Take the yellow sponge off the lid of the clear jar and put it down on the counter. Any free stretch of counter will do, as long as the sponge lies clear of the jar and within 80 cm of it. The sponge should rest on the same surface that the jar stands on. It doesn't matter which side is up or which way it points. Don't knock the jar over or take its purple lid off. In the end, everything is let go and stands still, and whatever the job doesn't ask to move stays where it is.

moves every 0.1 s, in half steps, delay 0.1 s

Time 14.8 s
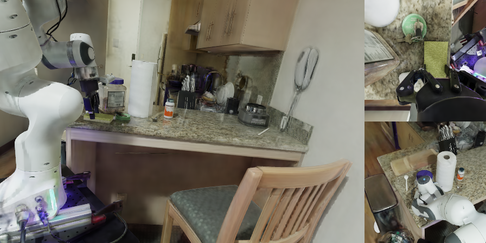C516 R412577490521598502508500400059e399458383

hold
R500498496
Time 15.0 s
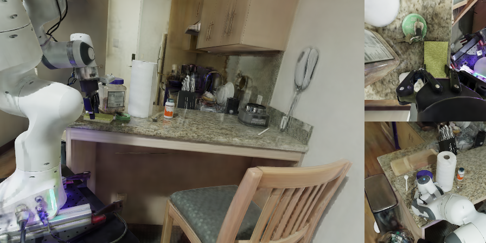C516 R412577490521598502508500400059e399458383

R500498496
R500498496
R500498496
R500498496
R500498496
R499496497500502500530
R499494497500500500530
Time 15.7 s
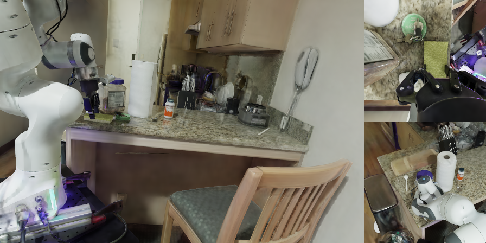C516 R412577490521598501508500400059e399458383

R498492499500500500530
R498490499500500500522
